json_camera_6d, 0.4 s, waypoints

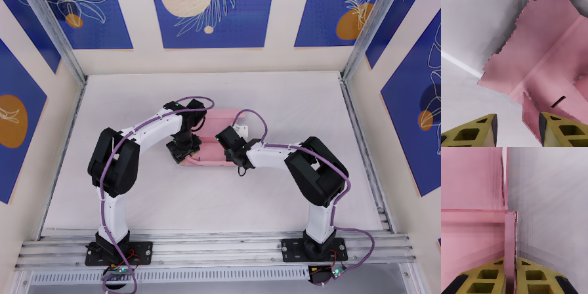R 66 9 1076, 3 -12 99, 100 -1 -3, 6. L -123 35 1028, -2 51 86, 79 -51 33, 35. Camera 955, 0 -51 -86
{"right": {"position": [0.066, 0.009, 1.076], "rotation": [-0.013, -0.993, -0.115, 1.000, -0.010, -0.026], "gripper": 0.006}, "left": {"position": [-0.123, 0.035, 1.028], "rotation": [-0.608, -0.689, 0.396, 0.794, -0.511, 0.329], "gripper": 0.035}}

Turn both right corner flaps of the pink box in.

{"right": {"position": [0.067, 0.009, 1.077], "rotation": [-0.014, -0.993, -0.115, 1.000, -0.010, -0.027], "gripper": 0.000}, "left": {"position": [-0.116, 0.034, 1.043], "rotation": [-0.593, -0.717, 0.365, 0.804, -0.510, 0.306], "gripper": 0.036}}
